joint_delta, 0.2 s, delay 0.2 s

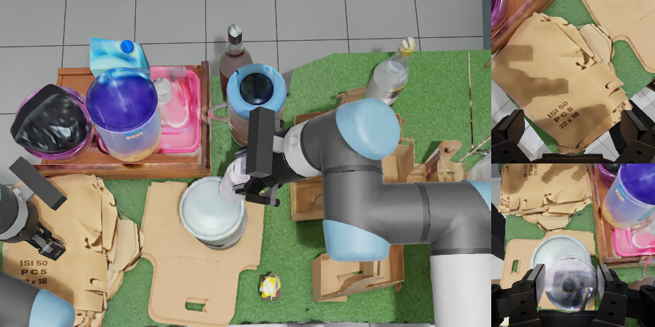R joints -180 -103 99 -89 -57 276, 402 -45 411, 5 54 -84, 100 -9 0, 46. L joints -205 -117 116 -90 -90 18, 333 307 316, 3 -1 -100, -68 -73 -2, 85. Camera 154 -42 1351, 27 -1 -96, -2 -100 0

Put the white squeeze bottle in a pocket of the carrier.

R473470495546505473461
